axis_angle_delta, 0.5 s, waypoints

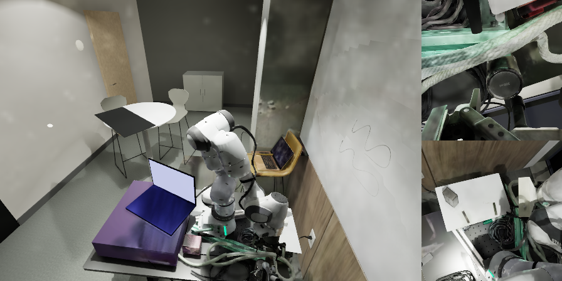R 220 -189 124, -3 -13 -99, 94 -34 2, 89. Camera 26 -770 1091, -11 85 -51, 99 13 0

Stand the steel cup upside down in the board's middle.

position: -1.3 -1.3 -0.7; rotation: -0.27 0.94 -0.18 1.2; gripper: 8.8
